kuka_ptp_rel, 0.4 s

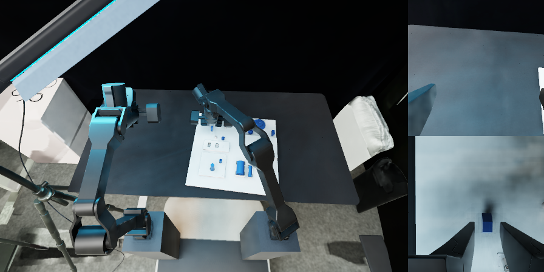R joints 31 135 118 -61 9 36, 449 -12 52, 26 -2 -97, -11 -99 0, 21. L joints 0 69 74 -44 0 0, 352 252 284, 78 0 -63, 0 -100 0, 86. Camera -134 4 867, 54 2 -84, 0 -100 -2

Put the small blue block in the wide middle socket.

R: PTP_REL {A1 0.13, A2 0.24, A3 -1.61, A4 1.77, A5 0.01, A6 0.21}
R: GRIP(21.5)
